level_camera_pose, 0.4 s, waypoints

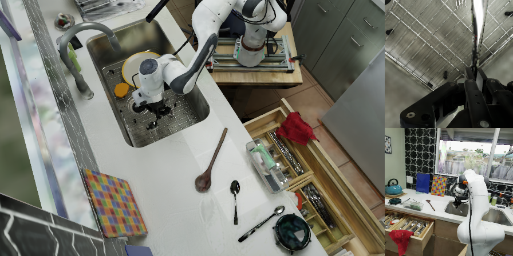R -153 1155 641, 1 100 -4, 94 -3 -35, 10. Camera 1382, 0 89 45, 100 0 0
R462789410501600496594497465010

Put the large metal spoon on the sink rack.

R446818421500600498593499464000
